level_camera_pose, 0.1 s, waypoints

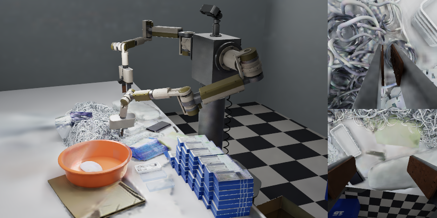R -246 669 2152, 1 100 -1, -47 1 88, 78. L -267 864 1913, -17 87 46, 94 1 34, 11. Camera 883, 0 34 94, 100 0 0
R439667788501600499453501588078 L433716728483587546594501534011

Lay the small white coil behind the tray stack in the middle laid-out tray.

R438667788501600500453501588078 L433715728482587547594501534006
